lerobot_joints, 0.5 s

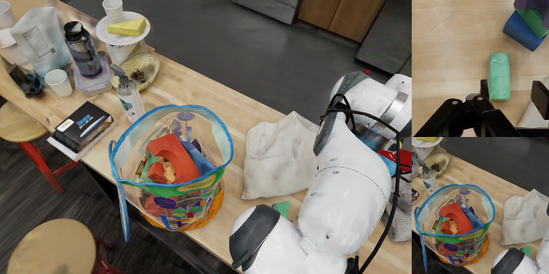R joints -24 50 10 -48 -7 65 -1, 579 -202 136, -54 15 -83, 26 97 0, 50. Camera 147 -10 882, 50 22 -83, 41 -91 0
{"j1.pos": -23.7, "j2.pos": 49.9, "j3.pos": 10.3, "j4.pos": -48.4, "j5.pos": -7.3, "j6.pos": 64.6, "j7.pos": -0.6, "grip.pos": 57}

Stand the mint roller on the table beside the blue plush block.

{"j1.pos": -23.9, "j2.pos": 49.3, "j3.pos": 10.3, "j4.pos": -49.4, "j5.pos": -7.0, "j6.pos": 65.0, "j7.pos": -0.4, "grip.pos": 58}
